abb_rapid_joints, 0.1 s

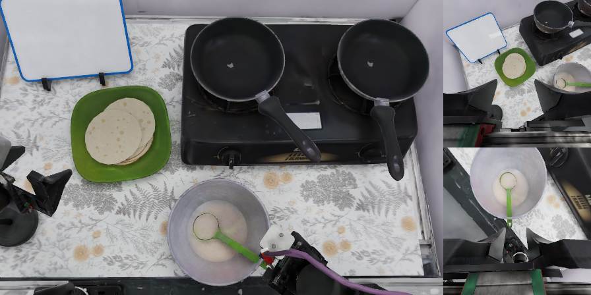R joints 62 42 48 -56 5 8, 101 -139 173, 39 51 -77, 80 -60 0, 45. L joints 14 53 65 -44 34 19, 270 283 296, 82 -38 -43, -42 -91 0, 92. Camera 145 -3 852, 26 -3 -96, -1 -100 3
T_ROB_R: MoveAbsJ [62.1,42.4,48.0,-55.7,5.3,7.6], vmax, fine, tool0;
T_ROB_R: g_MoveTo 44.6;
T_ROB_L: MoveAbsJ [13.6,52.8,64.8,-43.7,34.4,19.0], vmax, fine, tool0;
T_ROB_L: g_MoveTo 91.7;

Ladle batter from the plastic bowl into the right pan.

T_ROB_R: MoveAbsJ [65.8,42.4,44.2,-53.9,6.8,9.7], vmax, fine, tool0;
T_ROB_R: g_MoveTo 43.6;
T_ROB_L: g_MoveTo 91.8;
